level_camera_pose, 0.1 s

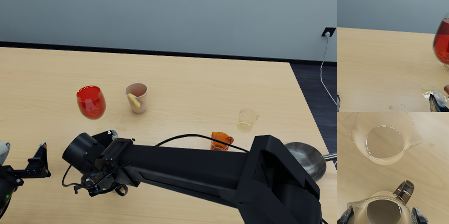R -142 550 284, -19 88 44, 91 -1 42, 58. L -343 459 307, 1 11 99, 100 -5 -1, 88. Camera 605, 0 74 68, 100 0 0
R464637321481588544591499542058 L414615327501511599600495499088

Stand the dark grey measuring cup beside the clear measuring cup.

R464638321480587545591500542034
